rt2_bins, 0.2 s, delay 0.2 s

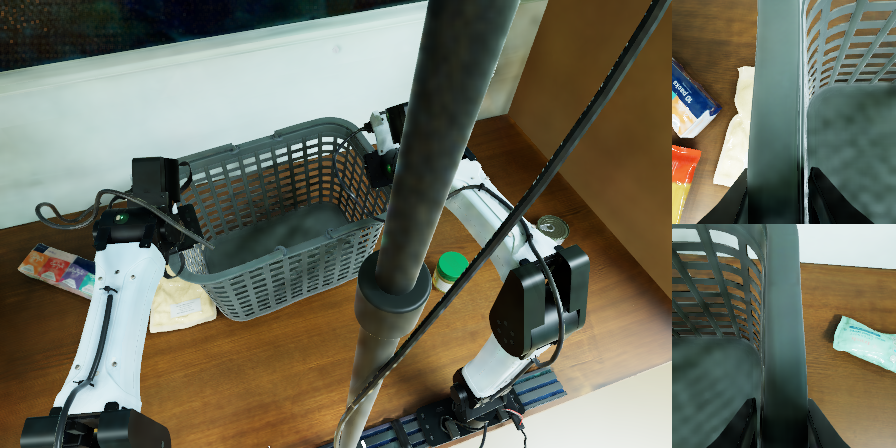R 447 -213 264, 71 8 -70, 10 -100 -2, 24. L 397 201 266, 60 11 -79, 13 -99 -4, 26. Camera -110 53 886, 57 -18 -80, -31 -95 0

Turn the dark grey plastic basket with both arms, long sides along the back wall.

0 125 129 126 129 128 125 214 130 129 126 127 128 125 208
